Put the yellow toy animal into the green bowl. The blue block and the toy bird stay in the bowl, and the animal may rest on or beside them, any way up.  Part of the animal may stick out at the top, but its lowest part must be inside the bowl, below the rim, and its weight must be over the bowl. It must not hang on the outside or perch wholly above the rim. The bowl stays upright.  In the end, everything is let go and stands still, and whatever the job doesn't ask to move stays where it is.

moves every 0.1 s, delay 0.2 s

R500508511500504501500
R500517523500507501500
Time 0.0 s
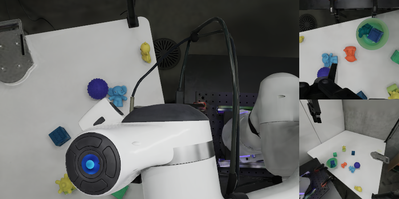C578 R497670262516598514492516401088e604607270

R499525534500511502500
R500529541500513503500
R500531544501514503500
R501522532502511503500
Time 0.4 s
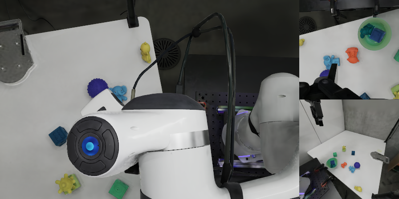C578 R497674267517598512487514402088e604607270

R502521531502511503500
R501522532502511504500
R501526538502513504500
R501520531502510503500
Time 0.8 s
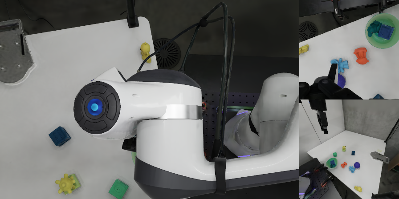C578 R496682277517598510477514404088e605607269

R502522532502511503500
R501523533502512503500
R500527538502513503500
R500521531502510502500
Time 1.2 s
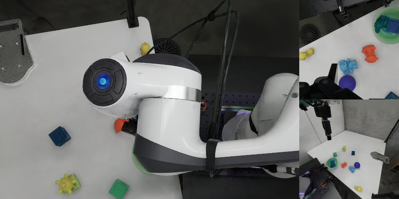C578 R496689286515598508467513407088e605607269

R500523532502511502500
R498525533502512502500
R498529538502513502500
R499524531502510501500
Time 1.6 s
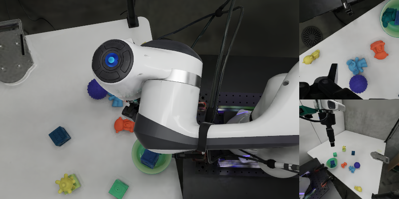C578 R497696295514599507457512410088e604607269

R499525532502511501500
R498526534502512502500
R498530539502513502500
R499524531501510501500
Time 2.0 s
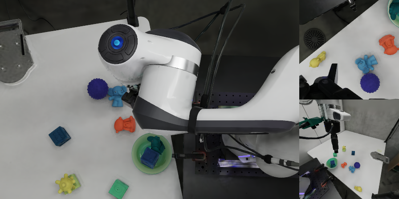C578 R497703303513599506448511415088e601606269

R499526532501511501493
R498527533502512501493
R498531538502513501495
R499525531502510500500
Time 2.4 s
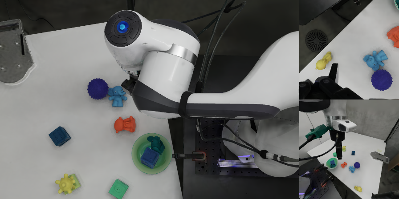C578 R497710312511599504440510421083e596605270

R499527532502510500500
R498528533502511501500
R498532538502513501500
R499526531501510501500
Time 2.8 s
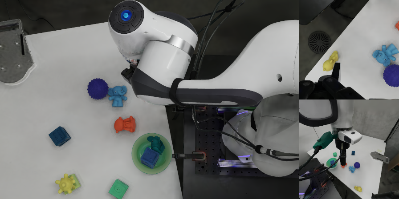C578 R496718320510599503432509427081e590604273

R499528532501511500495
R498530533501512501495
R497533537502513501500
R498526529501510500500
